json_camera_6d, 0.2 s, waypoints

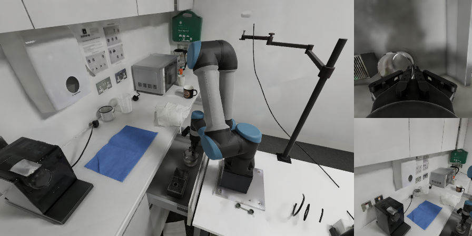R 115 226 1132, -3 85 52, 49 -45 75, 5. Camera 707, 0 -82 -58
{"arm": {"position": [0.115, 0.226, 1.132], "rotation": [-0.869, -0.278, 0.410, 0.495, -0.445, 0.747], "gripper": 0.005}}

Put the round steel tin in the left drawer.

{"arm": {"position": [0.115, 0.230, 1.136], "rotation": [-0.869, -0.281, 0.408, 0.494, -0.450, 0.743], "gripper": 0.022}}
